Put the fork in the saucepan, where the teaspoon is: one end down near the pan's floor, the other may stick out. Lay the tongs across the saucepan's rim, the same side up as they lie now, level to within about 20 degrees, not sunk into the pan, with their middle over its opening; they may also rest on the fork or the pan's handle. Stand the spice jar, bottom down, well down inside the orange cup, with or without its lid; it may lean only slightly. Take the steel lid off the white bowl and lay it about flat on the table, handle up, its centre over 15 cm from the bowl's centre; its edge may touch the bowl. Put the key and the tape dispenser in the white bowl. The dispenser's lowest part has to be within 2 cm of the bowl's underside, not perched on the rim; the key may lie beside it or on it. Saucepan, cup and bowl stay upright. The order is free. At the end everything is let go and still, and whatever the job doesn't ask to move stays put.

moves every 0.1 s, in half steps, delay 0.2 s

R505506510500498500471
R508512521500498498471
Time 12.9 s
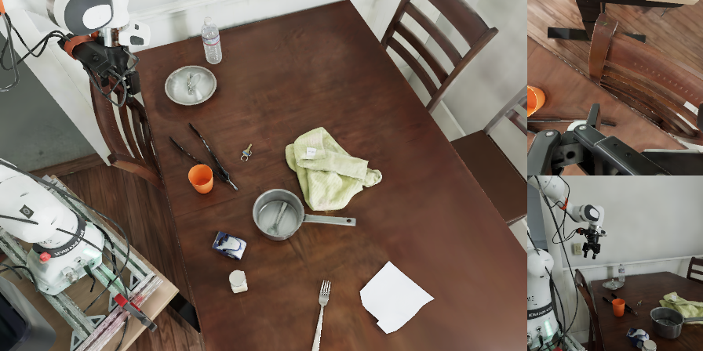C564 R399703408479595477419496558089e355605324

R520528548502492498474
R530542573504488496484
R546558604506480494493
R556570625507472492500
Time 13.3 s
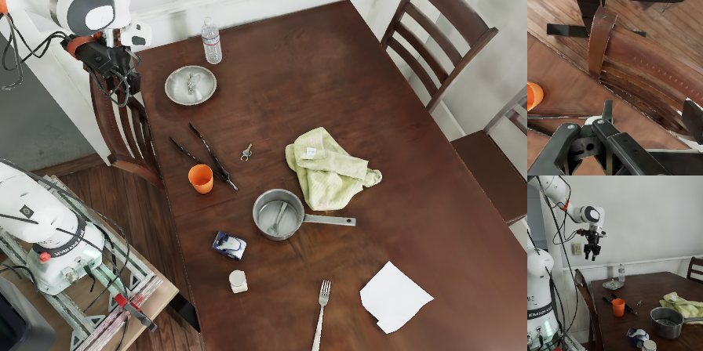C564 R400705411479595478418495557064e357605327

R565576638509466491500
R567580644511462491500
R569582648513460491500
R571580648513458491500
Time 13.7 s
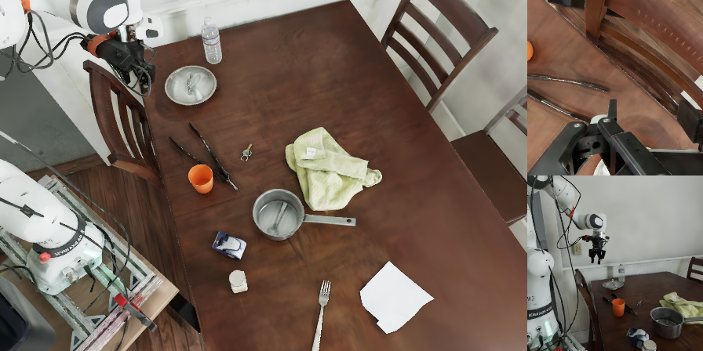C564 R406715428486597482412496547060e365606339

R570580650515458491500
R570580650515458491500
R568580652515458493500
R568580652515460493500
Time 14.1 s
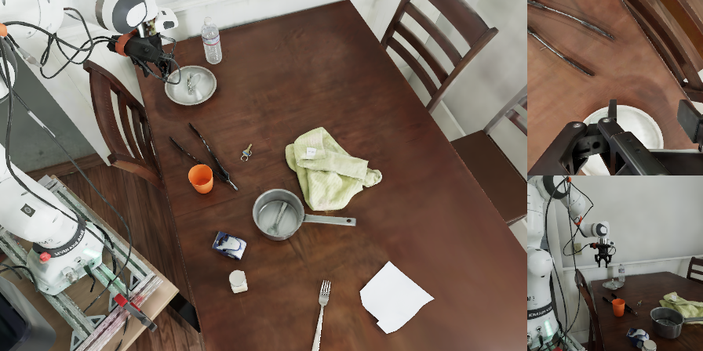C564 R415728448494599488404497528060e375611355

R565578644514464495500
R563578637512470495500
R553574613508476497500
R543570592506480496500
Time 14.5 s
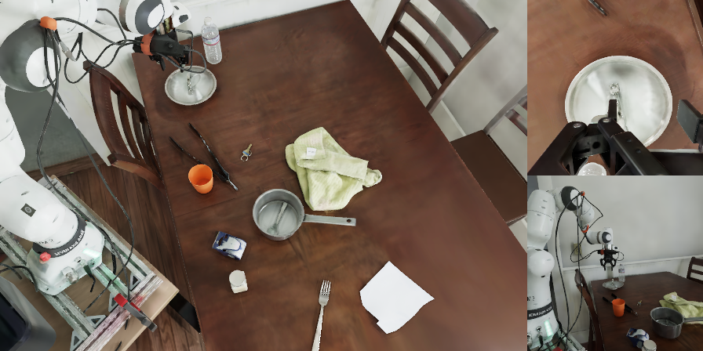C564 R424740467498600496401499510060e384621370

R529556562504486498500
R519544542502490498500
R514522525502494498500
R511506519502494496500
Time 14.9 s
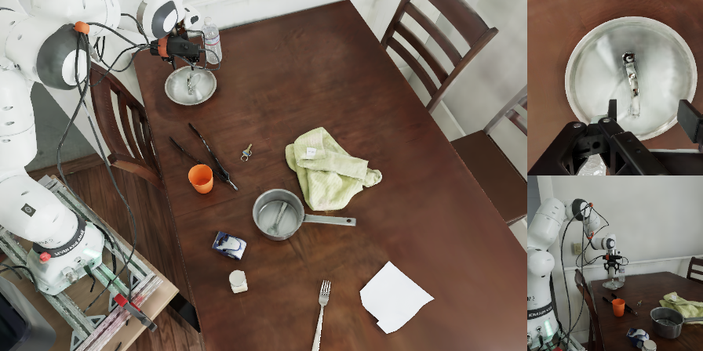C564 R428751478498600499400499502060e390630379

R509496515502496496500
R509492513
R509494511
R507494509
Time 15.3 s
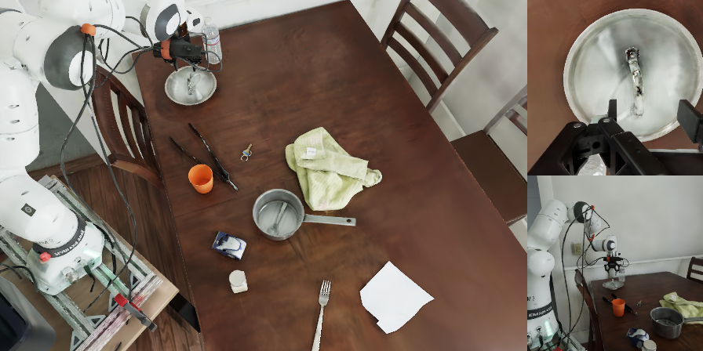C564 R429753480498600499400498501060e391632381

R505496508
R504500506
R502502504
hold
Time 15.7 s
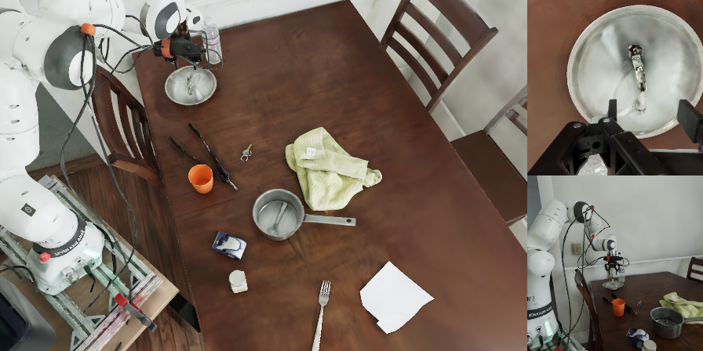C564 R430752481500600500400500500060e391632381

hold
hold
hold
hold
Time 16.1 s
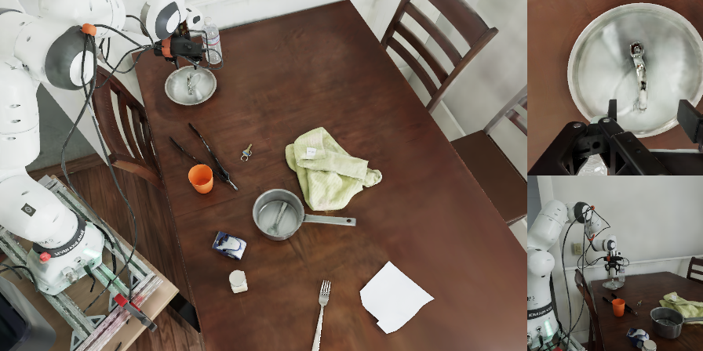C564 R430753481500600500400500500060e391633381

hold
R498516498500492500500
R496534498500486500500
R496548500500484500500
R496554500500486500500
R496550500500488500500
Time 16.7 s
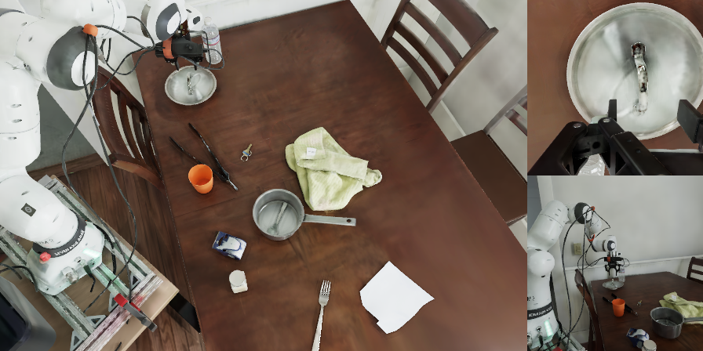C564 R430755481500600500400500496060e391634382

R498540500500490500500
R500528500502492500500
R500516502
R502514502
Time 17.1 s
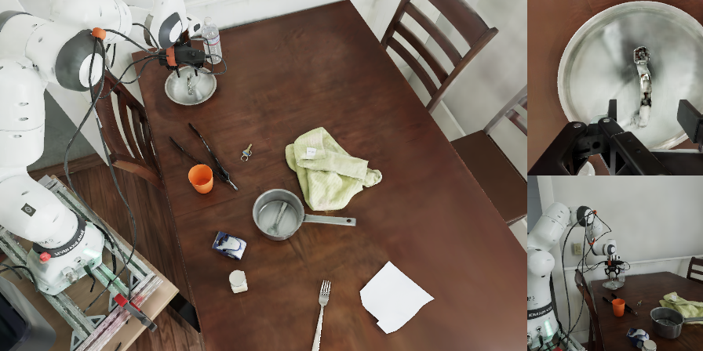C564 R429762481500600499401500489060e393637384

R502514500
R502518500
R502520500
R502514500
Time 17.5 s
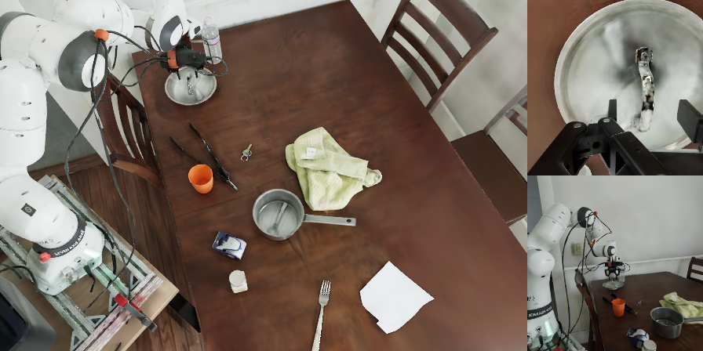C564 R429765481500600499401500488060e393638385

R502508500
hold
hold
hold
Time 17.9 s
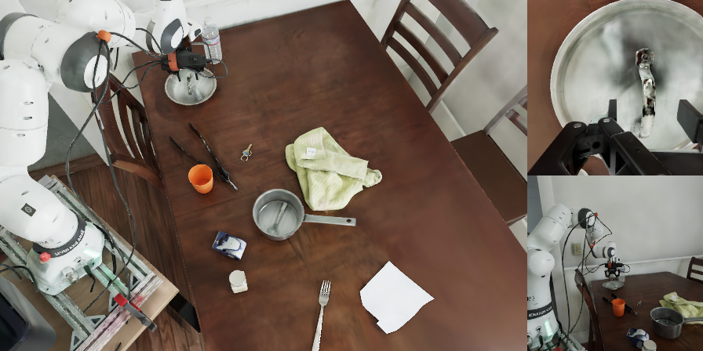C564 R429767481500600499401500488060e393639386

hold
hold
hold
hold
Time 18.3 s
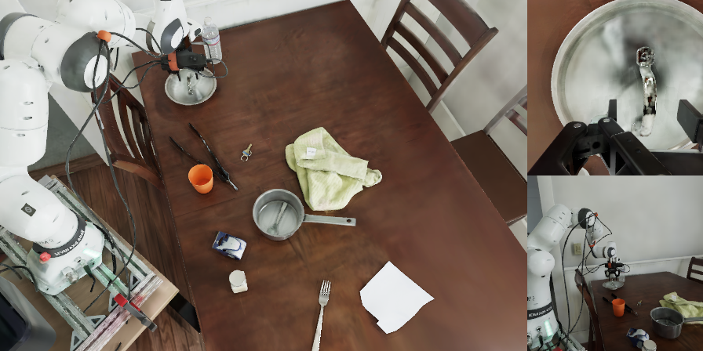C564 R429767481500600500401500488060e393639386

hold
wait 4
R498500498500500500460
R498500498500500500460
R498500498500500500460
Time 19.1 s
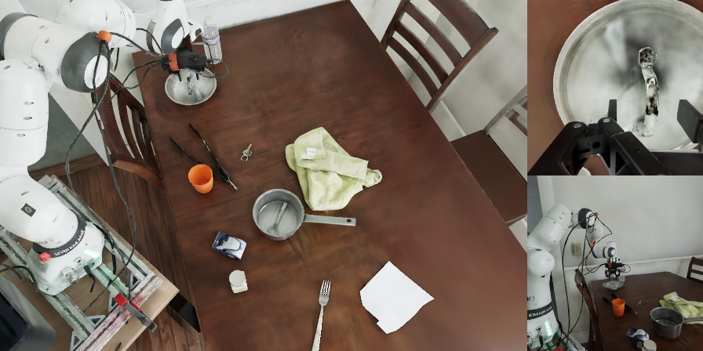C564 R429767481500600500401500488059e394639386

R498500498500500500460
R498500498500500500461
R498500498500500500471
R500500498500500500480
